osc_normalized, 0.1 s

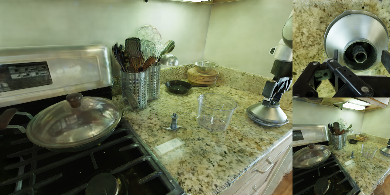R 418 -173 84, -1 0 -100, 0 100 0, 73. Camera 197 504 366, 79 -42 -45, -47 -88 0

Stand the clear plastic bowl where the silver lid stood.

[0.020, 0.057, 0.063, -0.003, 0.001, 0.001, -0.64]
